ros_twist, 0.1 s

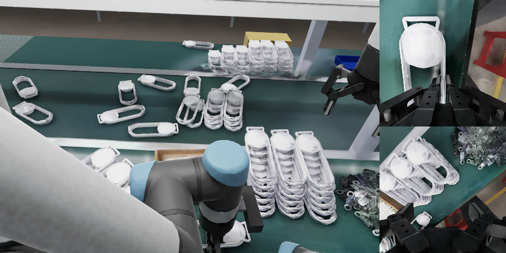R 330 -284 302, -2 2 -100, -67 -75 0, 85. L 203 -23 25, 1 0 -100, -100 -10 -1, 7. Camera -92 39 632, 76 0 -65, 3 -100 3

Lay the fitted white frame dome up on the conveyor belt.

right_twist: {linear: {x: 0.000, y: 0.000, z: 0.000}, angular: {x: 0.00, y: 0.00, z: 0.00}}
right_gripper: {position: 0.085}
left_twist: {linear: {x: -0.001, y: 0.002, z: 0.039}, angular: {x: 0.00, y: 0.00, z: 0.00}}
left_gripper: {position: 0.000}
